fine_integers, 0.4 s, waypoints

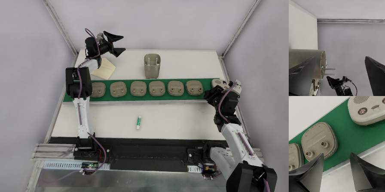R 314 -331 136, 91 -13 -39, -29 -87 -40, 44. L 616 197 211, 69 -73 -2, 3 0 100, 88. Camera -124 11 844, 50 3 -87, 5 -100 -1
31429,-33071,13552,-23713,7282,-16329,4427,61622,19702,21073,14947,6124,5713,8794

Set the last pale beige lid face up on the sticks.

29632,-35915,14315,-26294,-6302,-19364,4454,61621,19706,21080,14946,6110,5723,8820
